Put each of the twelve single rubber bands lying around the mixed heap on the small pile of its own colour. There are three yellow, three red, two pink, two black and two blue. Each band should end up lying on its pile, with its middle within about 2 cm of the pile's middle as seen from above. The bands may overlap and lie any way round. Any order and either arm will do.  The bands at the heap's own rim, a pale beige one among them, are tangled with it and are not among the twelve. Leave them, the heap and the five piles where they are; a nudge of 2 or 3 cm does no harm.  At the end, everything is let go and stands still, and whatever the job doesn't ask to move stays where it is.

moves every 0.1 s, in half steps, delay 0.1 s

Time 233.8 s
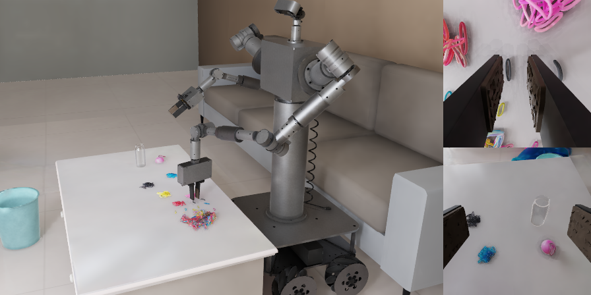C520 R437651792425560472467504594078e577630841 L469718692497600503579501561018e539629630

hold
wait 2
L510500495498506499500e508506495
L537500479499520497500e530524477
L568498459499534497500e557542455
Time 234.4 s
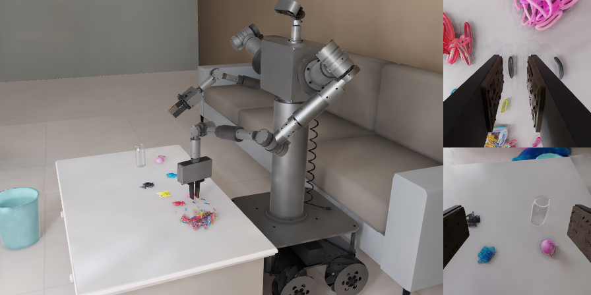C520 R437651792425560472467504594078e577630841 L471717691497600503582501557018e540629628

L587494436497540497500e578552443
L591488427495538496500e586548444
L578486433495530496500e578538454
L553492453497518497500e553524470
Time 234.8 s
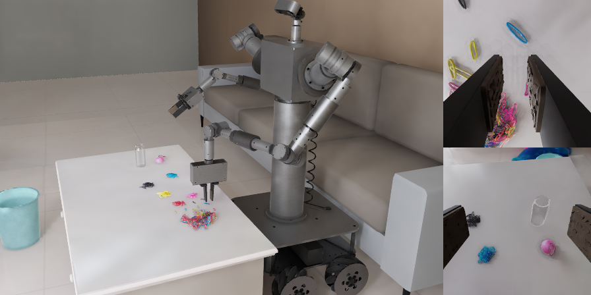C520 R437651792425560472467504594078e577630841 L487714679499600501595501532018e554638618

L522498480500506500500e524510487
L504500495
hold
hold
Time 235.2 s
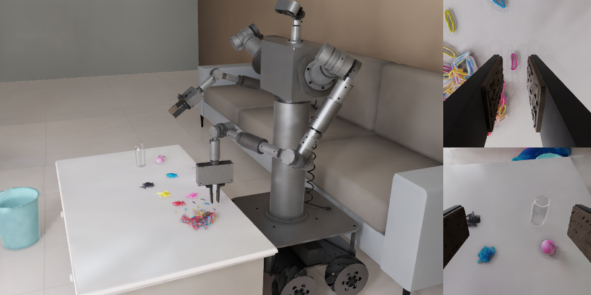C520 R437651792425560472467504594078e577630841 L492713675500600500596500527018e560641615

hold
L501510498
L501520496501502498500
L501524498
L501524498
L501524498
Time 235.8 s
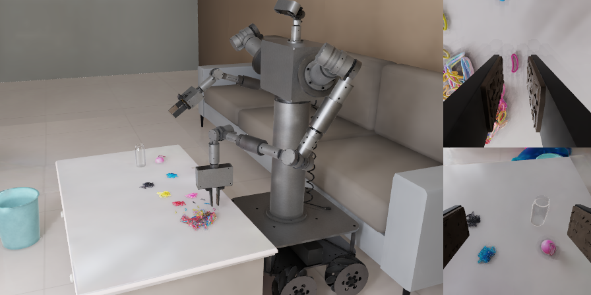C520 R437651792425560472467504594078e577630841 L491717674500600501597500526018e560641615

L501524498
L500514500
L500510500
L500512500
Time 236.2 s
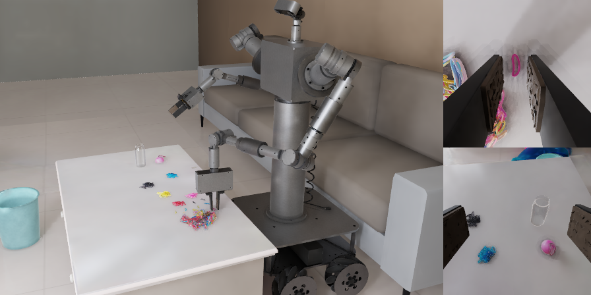C520 R437651792425560472467504594078e577630841 L491721673500600500596500526018e560641615

L500512500
L500508500
L500502500
L499498502
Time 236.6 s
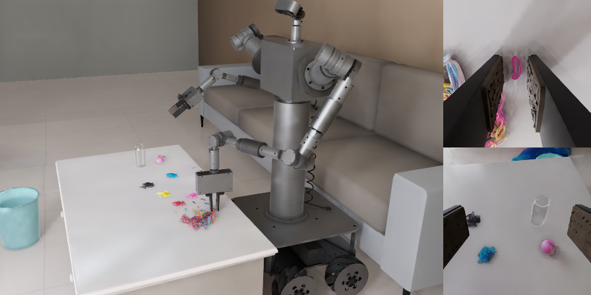C520 R437651792425560472467504594078e577630841 L491722673500600500596500526018e561641615

L499498502500500500487
L500500500500500500487
hold
hold
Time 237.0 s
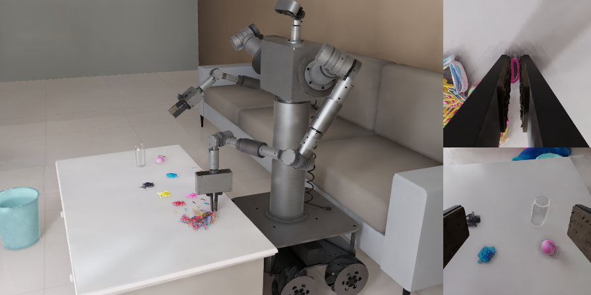C520 R437651792425560472467504594078e577630841 L491722673500600500596500526006e560641615

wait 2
L502490501500500500505
L500480500
L498476499
L498476499
